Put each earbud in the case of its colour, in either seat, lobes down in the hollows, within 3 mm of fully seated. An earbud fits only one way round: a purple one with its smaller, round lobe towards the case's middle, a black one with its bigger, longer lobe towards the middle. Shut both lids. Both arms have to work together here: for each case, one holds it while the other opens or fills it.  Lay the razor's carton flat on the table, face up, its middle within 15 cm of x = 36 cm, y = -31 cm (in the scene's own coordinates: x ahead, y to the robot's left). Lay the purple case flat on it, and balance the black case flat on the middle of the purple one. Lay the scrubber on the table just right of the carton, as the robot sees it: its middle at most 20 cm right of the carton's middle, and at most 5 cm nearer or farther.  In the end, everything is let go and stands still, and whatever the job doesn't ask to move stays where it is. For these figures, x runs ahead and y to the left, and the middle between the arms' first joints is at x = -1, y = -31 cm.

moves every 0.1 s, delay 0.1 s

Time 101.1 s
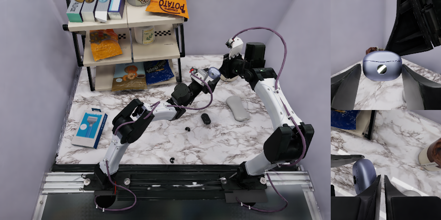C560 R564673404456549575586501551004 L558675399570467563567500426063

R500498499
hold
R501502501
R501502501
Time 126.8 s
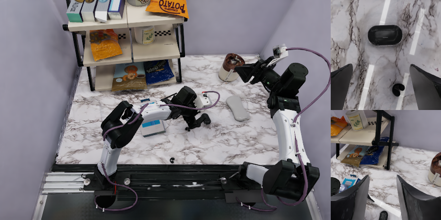C560 R578651388447502585582527551044 L546726369575563520528498404091

L522485512506496492500
L517486512505495493500
L514486513505495494500
L512486513505495495500
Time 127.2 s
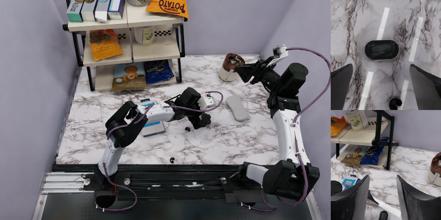C560 R578651388447502585582527551044 L552726369579558521528497404091

L512487513505495495500
L512487513505495495500
L509488512505495496500
L506488513505495497500
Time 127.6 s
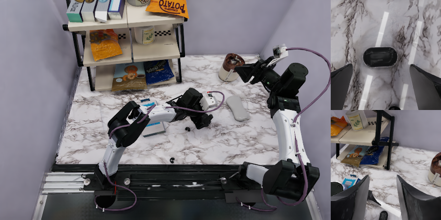C560 R578651388447502585582527551044 L555726369580556521528496404091

L504487513505495497500
L503487513505495498500
L502487513505495498500
L501488512504495498500
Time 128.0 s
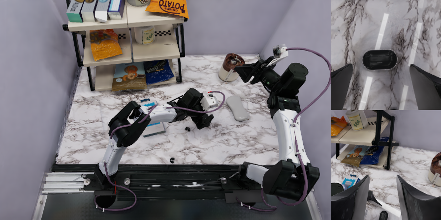C560 R578651388447502585582527551044 L556725370581555522528497404091

L501489511504495498500
L500492508503496499500
L499494505502498499500
L500495503
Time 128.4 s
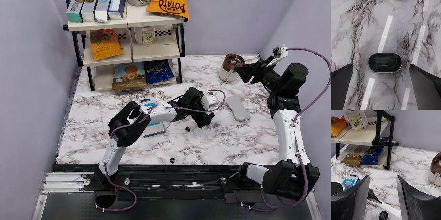C560 R578651388447502585582527551044 L556724372580553527532500405091

L500496501
L500496500
L499496500
L499497500
L499497500
L500497499
L500497499
L500497499
L500497499
L500497499
L500497499
L505500497
L510502494
L509504495
L508507496
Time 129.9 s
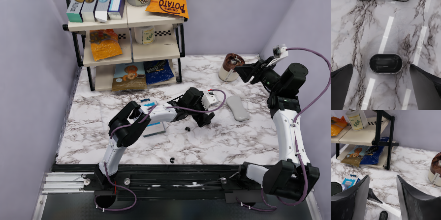C560 R578651388447502585582527551044 L557723372581553526531500405091

L505515499
L502522501
L501527501
L499533499498500503500
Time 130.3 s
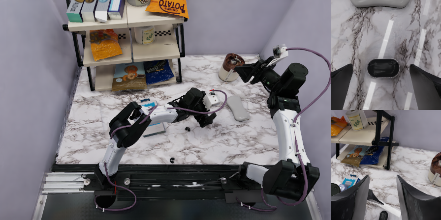C560 R578651388447502585582527551044 L559721372583549527530501405091

L497539498497499505500
L496543497496499506500
L495543496496499506500
L494542496496499506500
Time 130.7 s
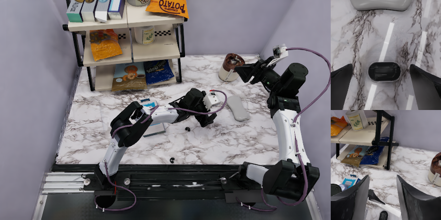C560 R578651388447502585582527551044 L560723373583548527530502405091

L494542495496499505500
L493541495496499506500
L492540494496499506500
L492538494495499506500
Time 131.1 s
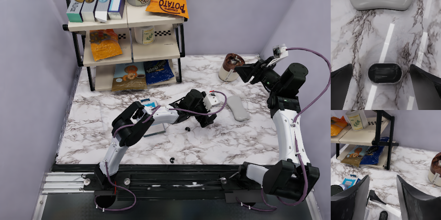C560 R578651388447502585582527551044 L560725373584547528530502405091

L492537494495499506500
L492537494495499506500
L492537494495499507500
L492534494495499507500
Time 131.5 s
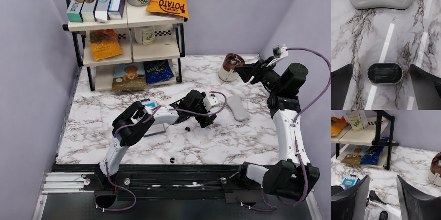C560 R578651388447502585582527551044 L560728372583549527531501405091

L494523496497500505500
L496508498
L499499499
L499498499
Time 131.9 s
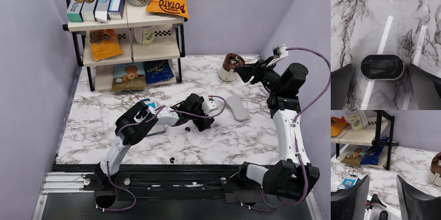C560 R578651388447502585582527551044 L558734371581553526531500405091

L499498500
L499498499
L500497500
L500497500
L500497500
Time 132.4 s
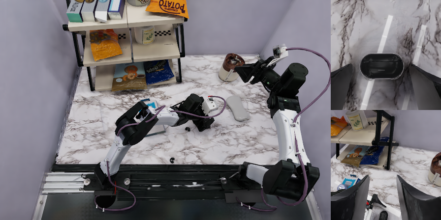C560 R578651388447502585582527551044 L558735371580554526531499405091

L501496500
L501496500
L501496500
L501495500
R499500501 L501493500
R499501502 L501494501501500499460
R498501504 L501494501501500499460
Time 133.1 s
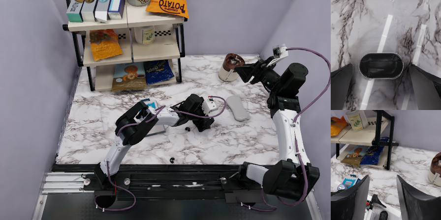C560 R578651388447502585582527551044 L558735371580554525531499405080

R497502505 L501493501501500499460
R497502506 L501493501501500499460
R497500506 L501493501501500499460
R496499506 L501493501501500499460
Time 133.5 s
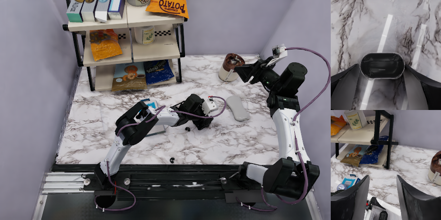C560 R578653389447503585582528550044 L558735371580554526531499405069

R495499506 L501489501
R496499507 L501486501
R496499507 L502473501
R496500508 L502463502
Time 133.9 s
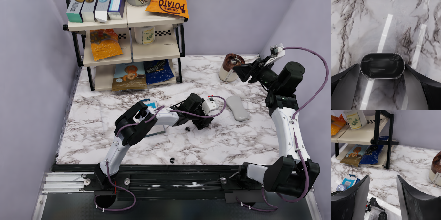C560 R577653391447503585582528550044 L557733371580554526531499405069

R495500508 L505453508503499494490
R494499508 L510444515506497488490
R496498506 L511455515506498488490
R496498506 L513455520508497483490
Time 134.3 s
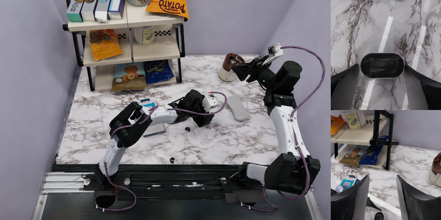C560 R576655392447503585582529550044 L558723371582551527531501405069

R496498506503501500500 L515452525509495479490
R496498505 L513457525508495480490
R496499506 L510452529510494477490
R496501507 L507450533510494475490
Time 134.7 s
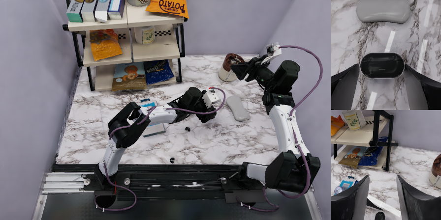C560 R575654394447502585582527550044 L562714374587537532533503406069

R496502506 L504458529509494478490
R495503507 L503456531509494477490
R494503507 L503457532510494475490
R495502506 L502468526508495480490
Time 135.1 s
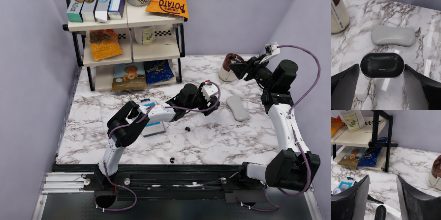C560 R574655395447502585582527550044 L564701381591516538538504407069

R494504507 L501469530508495478490
R494505508 L501472532508495477490
R492507510 L500471536509494474490
R490508511 L499466539511493472490
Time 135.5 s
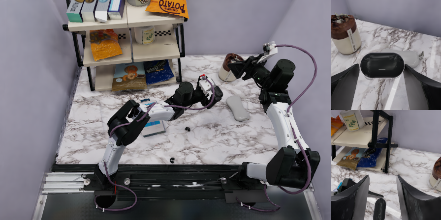C560 R573656397447502585582527550044 L565693387591496541541504409069

R493506509 L498467532509494477490
R493506509 L497462529510495477490
R493506509 L495463526509495478490
R492507509 L495467526509495478490
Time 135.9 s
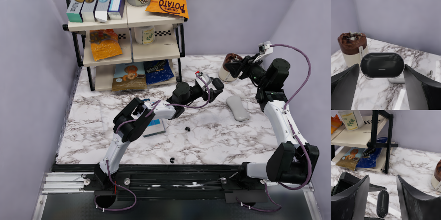C560 R571659400447502585582527550044 L565683393587476543546504411069

R493506507 L494480523506496483490
R493505507 L493487521504496486490
R493504506 L493489520504496487490
R493505507 L493488519504496488490
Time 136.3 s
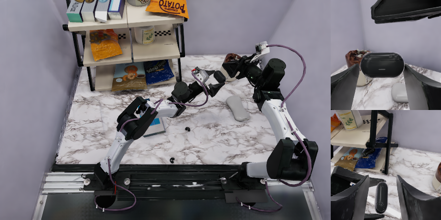C560 R569661402447502585582527550044 L565677396582463544548503412069

R493506506 L493491519503496488490
R494505506 L492494519503497490490
R494504505 L492495519502497490490
R494503505 L492496519502497490490
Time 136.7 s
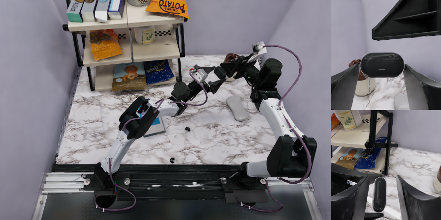C560 R568662403447503585582527550044 L565673398578455543550503413069

R495504505 L493498518501497492490
R496503503 L494502516501497493490
R496502502 L495505514500498495490
R497500501 L495507514499498496490
